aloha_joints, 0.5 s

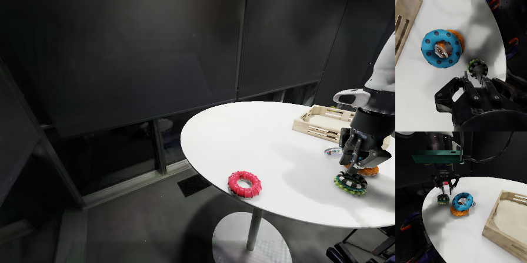R joints 6 -13 -4 -160 -2 146 -45, 376 20 56, 1 0 -100, -76 65 -1, 33. Camera 282 555 372, 77 -42 -47, -50 -87 -4
[0.102, -0.233, -0.061, -2.795, -0.035, 2.550, -0.781, 0.38]

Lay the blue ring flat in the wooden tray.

[-0.001, -0.395, -0.207, -2.784, -0.105, 2.504, -0.978, 0.51]
